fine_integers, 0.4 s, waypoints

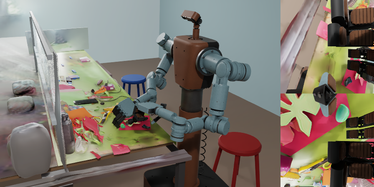R 475 -5 26, 9 -47 -88, -100 -6 -6, 41, tips -72 -73 108, -79 -123 116, -58 -137 114, -14 -82 62, 5 -92 54. L 402 232 141, 7 -3 -100, 65 -76 7, 46, tips -74 76 107, -78 130 113, -56 143 112, -12 82 60, 8 92 53. Camera 946 1615 842, -32 -88 -34, -94 34 0
47482,-501,2551,20212,-19335,5699,4107,-7210,-7303,10806,-7944,-12309,11571,-5776,-13694,11415,-1428,-8187,6166,538,-9228,5357,40175,23165,14067,28956,10672,838,4632,-7388,7571,10660,-7819,12987,11338,-5594,14324,11239,-1203,8201,6032,830,9157,5307

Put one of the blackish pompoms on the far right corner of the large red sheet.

47898,-5708,7861,20967,-18906,5610,4742,-7238,-7216,10885,-8075,-12585,11649,-5898,-13969,11471,-1428,-8189,6170,538,-9231,5363,40177,23147,14056,28957,10671,836,4959,-7356,7595,10633,-7800,12942,11327,-5588,14307,11236,-1206,8232,6103,829,9150,5288
